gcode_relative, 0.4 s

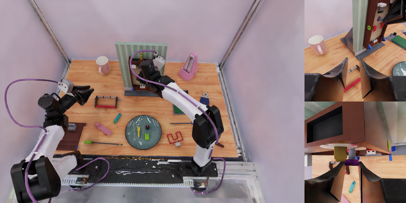R 435 -2 232, 82 24 -52, -7 -86 -51, 25. L 331 252 256, 80 -60 4, -60 -80 0, 24. Camera -120 -49 917, 50 -1 -86, 1 -100 2

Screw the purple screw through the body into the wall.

T1 G91 G1 X1.0 Y0.6 Z-0.6 A0.2 B-4.7 C-0.1 S0.0
T2 G91 G1 X0.0 Y0.0 Z0.0 A0.0 B0.0 C0.0 S24.0
